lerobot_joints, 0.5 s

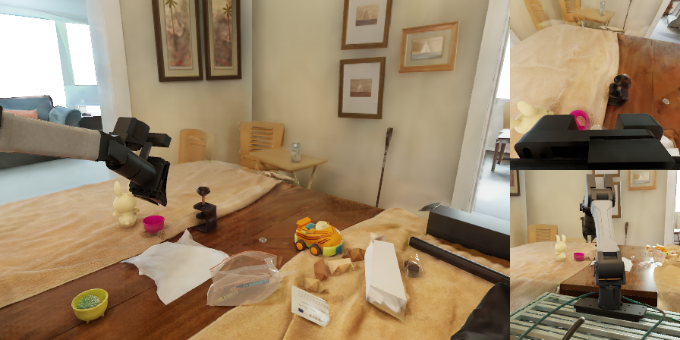R joints 29 132 114 -19 1 0, 542 294 110, 71 37 -60, 47 -88 1, 17. Camera 209 -451 427, 64 72 -28, 75 -66 1
{"j1.pos": 28.8, "j2.pos": 132.0, "j3.pos": 113.9, "j4.pos": -18.6, "j5.pos": 1.2, "j6.pos": 0.0, "grip.pos": 23}

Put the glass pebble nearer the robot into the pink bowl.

{"j1.pos": 32.5, "j2.pos": 133.6, "j3.pos": 113.6, "j4.pos": -22.1, "j5.pos": -0.2, "j6.pos": 0.3, "grip.pos": 17}
